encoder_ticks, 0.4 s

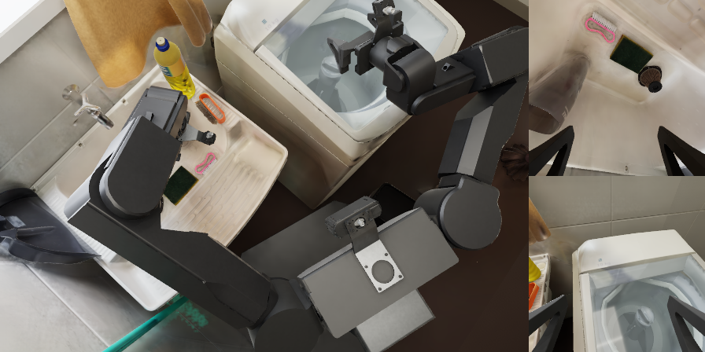R joints -100 50 76 -134 -44 -76 87, 538 -213 537, 93 3 -37, 5 -100 4, 99. L joints -56 -160 36 82 36 -63 -8, 605 235 307, 12 21 -97, -79 61 3, 82. Torso joints 134. Base. Camera 220 172 1127, 22 -12 -97, -49 -87 0
914,2616,2917,519,1545,1186,3040,99,1413,228,2458,2983,2461,1329,1959,82,134,0,0,2048

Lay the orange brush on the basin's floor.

914,2616,2917,519,1545,1186,3040,99,1413,204,2549,2988,2195,1315,2183,83,134,0,0,2048
